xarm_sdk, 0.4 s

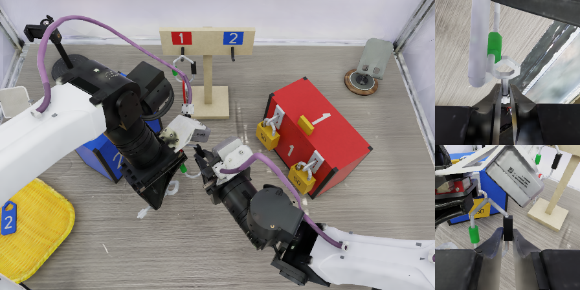R 275 13 186, 82 57 -1, 57 -82 8, 10. L 205 98 156, -23 -36 -90, -73 -55 40, 10. Camera 5 0 720, 48 -2 -88, -1 -100 2
right.set_servo_cartesian([274.5, 13.1, 185.9, 97.9, -85.2, 116.6])
right.set_gripper_position(100)
left.set_servo_cartesian([204.9, 98.3, 155.5, 155.9, -7.9, -49.5])
left.set_gripper_position(99)

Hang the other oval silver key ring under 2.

right.set_servo_cartesian([266.6, 19.8, 185.8, 98.1, -85.2, 117.4])
right.set_gripper_position(0)
left.set_gripper_position(0)
